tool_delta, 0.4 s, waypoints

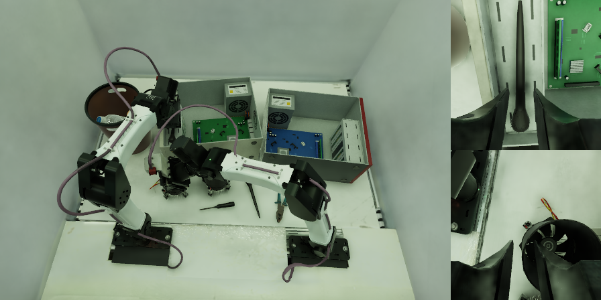R -186 831 329, -79 61 -10, -15 -4 99, 25. L -190 809 550, -2 86 51, 100 -1 5, 29. Camera 990, 0 88 48, 100 0 0

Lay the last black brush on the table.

R518494464502495504501 L491497506500498500471
